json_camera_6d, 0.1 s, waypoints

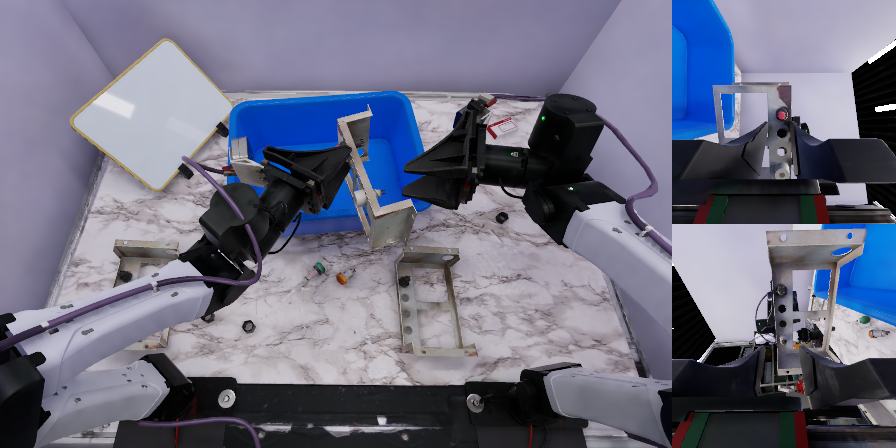R 113 -69 525, -97 -15 18, 10 46 89, 56. L 4 -97 553, 52 -78 35, -6 -44 -90, 37. Camera 715, 1 -47 -89
{"right": {"position": [0.113, -0.069, 0.525], "rotation": [0.210, -0.878, 0.429, 0.096, 0.455, 0.885], "gripper": 0.056}, "left": {"position": [0.004, -0.097, 0.553], "rotation": [-0.853, -0.446, 0.272, -0.057, -0.438, -0.897], "gripper": 0.037}}

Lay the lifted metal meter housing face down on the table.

{"right": {"position": [0.107, -0.065, 0.522], "rotation": [0.179, -0.897, 0.404, 0.085, 0.423, 0.902], "gripper": 0.056}, "left": {"position": [0.005, -0.097, 0.553], "rotation": [-0.851, -0.446, 0.278, -0.064, -0.437, -0.897], "gripper": 0.000}}
